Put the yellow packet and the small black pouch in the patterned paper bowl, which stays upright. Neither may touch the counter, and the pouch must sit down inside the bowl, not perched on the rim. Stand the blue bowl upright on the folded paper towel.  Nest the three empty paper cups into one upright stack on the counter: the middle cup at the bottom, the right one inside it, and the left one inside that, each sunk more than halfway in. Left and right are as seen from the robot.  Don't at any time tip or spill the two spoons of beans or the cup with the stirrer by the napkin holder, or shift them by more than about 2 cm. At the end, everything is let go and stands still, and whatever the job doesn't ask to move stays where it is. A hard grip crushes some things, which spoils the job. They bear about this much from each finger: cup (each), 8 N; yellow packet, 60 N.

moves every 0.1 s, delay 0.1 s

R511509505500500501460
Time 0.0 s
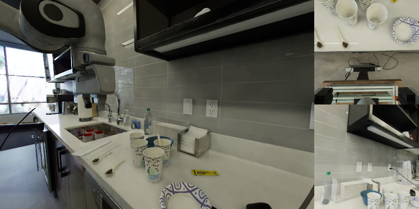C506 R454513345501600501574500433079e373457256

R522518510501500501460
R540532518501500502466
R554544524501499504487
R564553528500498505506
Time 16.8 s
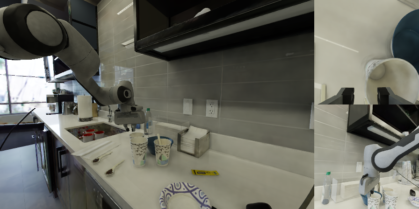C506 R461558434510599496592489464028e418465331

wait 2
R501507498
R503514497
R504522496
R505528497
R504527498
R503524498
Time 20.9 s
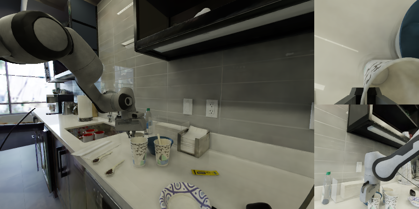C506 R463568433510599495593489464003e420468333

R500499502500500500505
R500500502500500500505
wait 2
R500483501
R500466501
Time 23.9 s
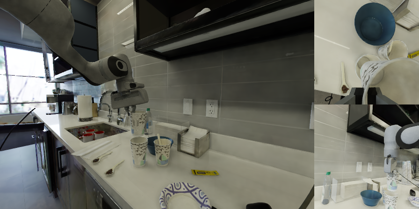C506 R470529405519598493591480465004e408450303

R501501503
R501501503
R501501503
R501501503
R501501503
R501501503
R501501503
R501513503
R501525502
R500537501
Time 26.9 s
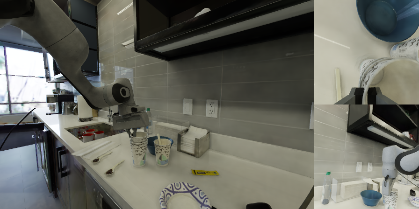C506 R470557406518598493592481465004e414454313

R499498498
R499499498
hold
hold
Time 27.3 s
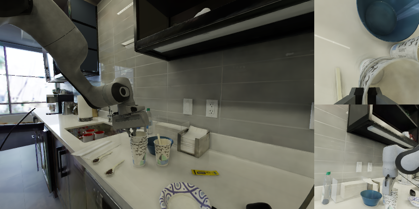C506 R470556405518598493592481465004e413454312

hold
hold
hold
R501500501500500500529
R501500501500500500529
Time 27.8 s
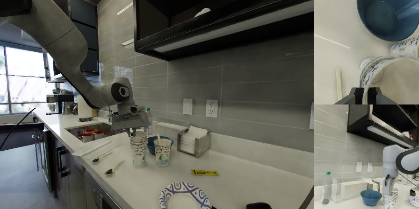C506 R470556405518598493592481465017e413454312

R501500501500500500516
hold
hold
hold
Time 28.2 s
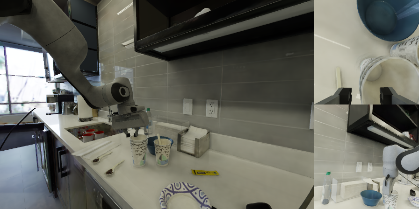C506 R470556405518598493592481465034e413454312

R501487502
R501473504
R506472524499500497500
R510475544497500494500
R513494562495500492500
R515516576494501492500
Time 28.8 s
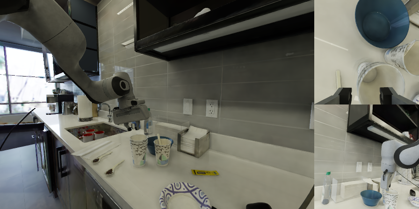C506 R472547412524597493590475465034e414456315

R516534581494501492500
R518544583493501492500
R518544575493501492500
R518539567494501492500
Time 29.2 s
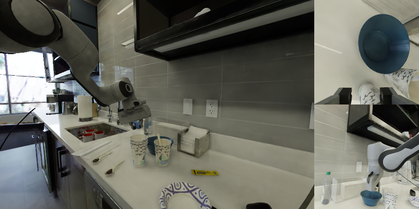C506 R475555432532594490588467466034e419466330

R518534551495501493500
R517530537496501494500
R513523524497501496500
R510518515497501497500
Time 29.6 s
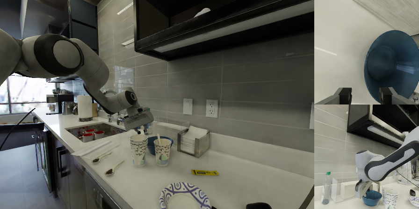C506 R479565443536592487586462467034e422477342

R505510510498501498500
R502505508498501498500
R500502507
R499502507
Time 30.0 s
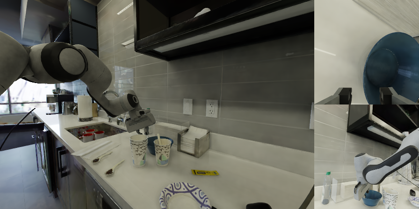C506 R481567443536592487586461466034e423480344

R499503507
R499503507
R498503507
R499503506
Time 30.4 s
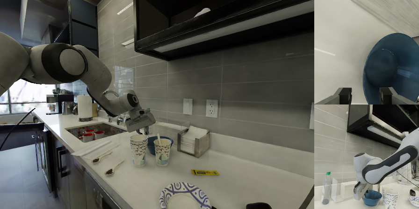C506 R481567444537592485585460466034e423481345

R499503504
hold
hold
R501498498
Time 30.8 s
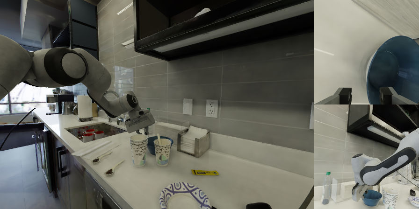C506 R481568446538591485585459467034e422483346

R500498498
R499498498
R499499498
R499499498
R499499498
R499499498
R499499498
R503507497
R508516495
R512525494
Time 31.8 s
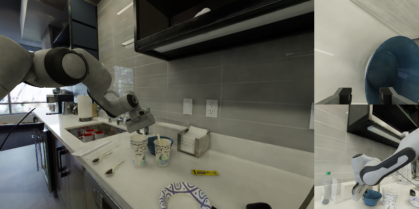C506 R482568445538591484585459466033e423483347

R514534494
R513535496
R511532497
R507522499
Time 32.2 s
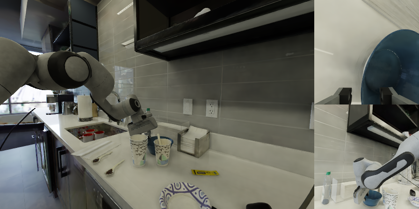C506 R485575443537591484585459466033e424485347

R503513501
R502506502
R501504502
R501504502
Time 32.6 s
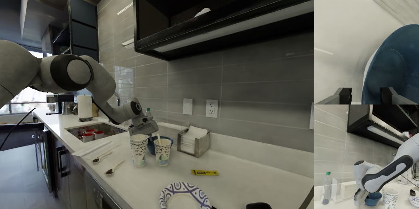C506 R486579443537591483585460466033e425487348

R501504502
R501504501
R501504500
R501503499
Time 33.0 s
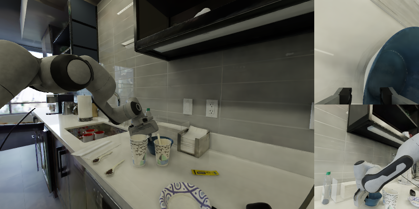C506 R486579444537592485585460466033e425487348

R501502499
hold
hold
hold
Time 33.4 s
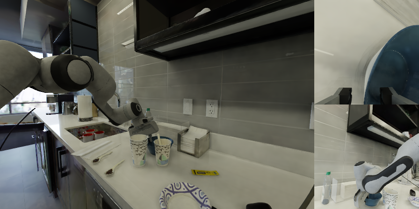C506 R486580443537592485585460466033e425487348

hold
R500499500500499499494
R500499500500499500494
R500499500500500500489
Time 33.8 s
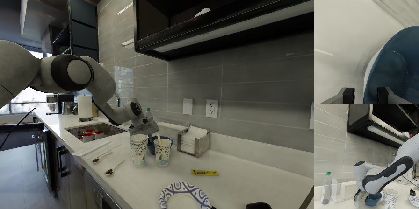C506 R486580443538591485585459467026e425487348

R499500499500500500489
R499500499500500500489
R499499499500500500495
R499499500500500500494
